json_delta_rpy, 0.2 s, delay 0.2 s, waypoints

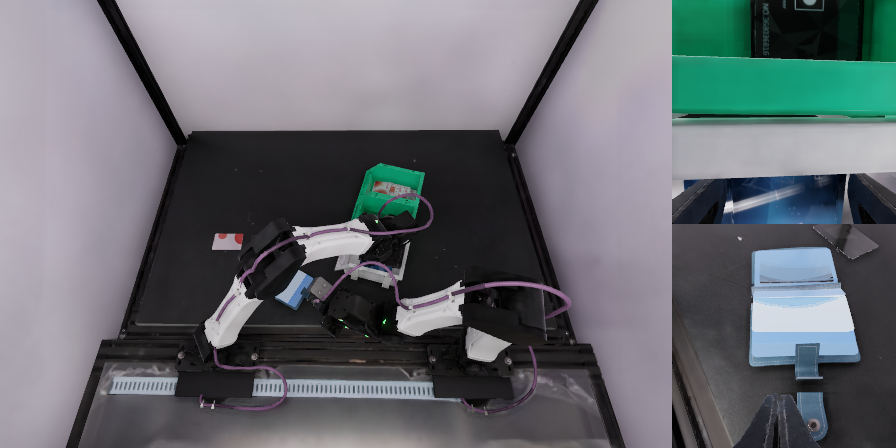R 120 66 72, 42 70 -58, 86 -51 0, 0. L 273 -109 38, 30 -16 -94, -26 -96 8, 61. Camera -182 -3 965, 51 3 -86, 2 -100 -2

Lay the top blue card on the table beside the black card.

{"right": {"position": {"x": 0.5, "y": -0.1, "z": 0.1}, "rotation": {"roll": -0.5, "pitch": 0.1, "yaw": 0.1}}, "left": {"position": {"x": -0.3, "y": 1.5, "z": -3.5}, "rotation": {"roll": 0.3, "pitch": 0.6, "yaw": -0.2}}}
